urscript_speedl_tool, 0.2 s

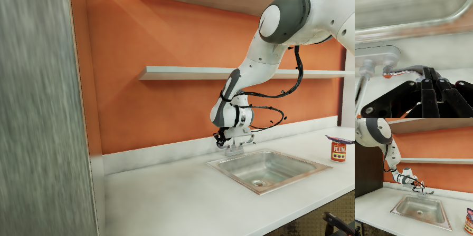R 237 280 966, -12 85 52, -97 2 -26, 0. Camera 374, -1 12 99, 100 6 0

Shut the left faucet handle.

speedl(in_tool([0.048, -0.093, -0.189, 0.08, 0.01, 0.05]), a=5)
rq_move(255)
